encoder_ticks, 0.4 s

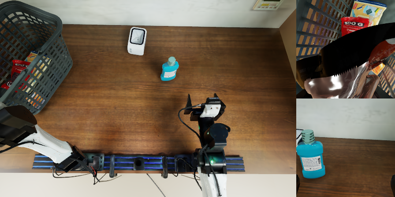R joints 1 0 2 -7 0 0, 243 -243 182, 100 1 -9, 2 -100 4, 96. L joints 39 106 134 -89 -2 43, 303 508 347, 35 34 -87, 2 -93 -36, 48. Camera -29 -26 843, 37 -1 -93, 1 -100 1
2059,2048,2066,1972,2052,2046,96,2491,3249,3573,1037,2028,2542,48

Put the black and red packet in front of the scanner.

2059,2048,2066,1972,2052,2046,96,2392,3135,3571,1040,2034,2405,4
